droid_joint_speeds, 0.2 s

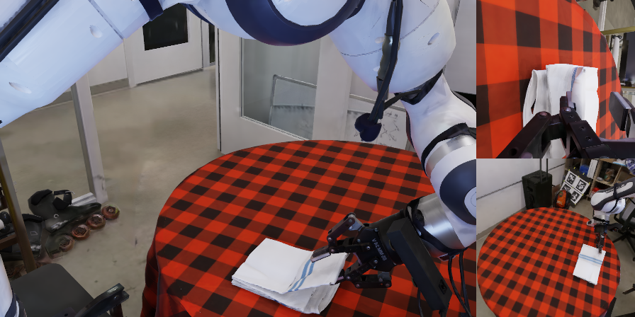R joints -23 55 -4 -86 28 90 -61, 485 -111 87, -44 69 -58, -14 58 80, 40. Camera -20 -396 581, 64 62 -45, 69 -72 0

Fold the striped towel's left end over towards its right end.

[-0.02, -0.02, -0.04, 0.04, -0.04, 0.04, 0.02, 0.07]
